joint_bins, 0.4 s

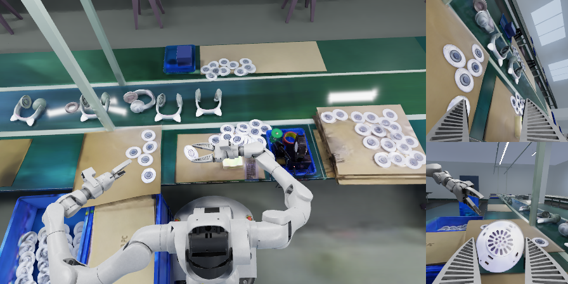R joints -35 -44 -54 -82 47 8 56, 504 86 194, 5 99 -12, 100 -5 2, 82. L joints 121 57 -56 -94 -120 61 -8, 429 439 202, 75 -49 -45, 15 -53 84, 100. Camera -194 -31 1414, 53 1 -85, -2 -100 -3

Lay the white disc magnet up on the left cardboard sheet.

115 150 135 146 137 154 136 173 134 130 142 127 104 124 111 215
